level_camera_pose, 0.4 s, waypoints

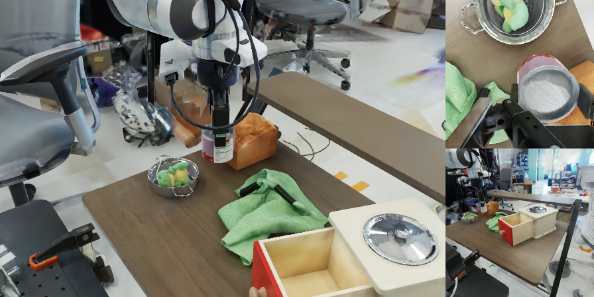R -8 455 758, 0 100 2, -9 -2 100, 65. Camera 546, 0 54 84, 100 0 0
R498614439500600502491498600065

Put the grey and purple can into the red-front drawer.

R497595437500600500491500600045
